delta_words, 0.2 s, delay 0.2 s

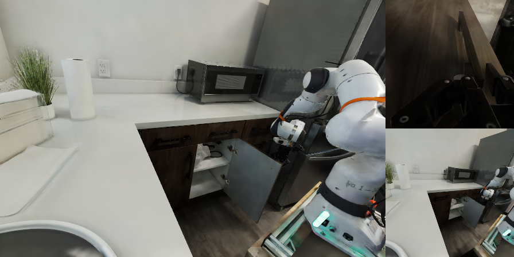R 653 667 954, -19 97 -14, 57 0 -82, 21. Camera 398, 5 42 91, 99 -13 0

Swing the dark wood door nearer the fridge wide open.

R right 1 up 1 away 5 tipaway 1 open 25
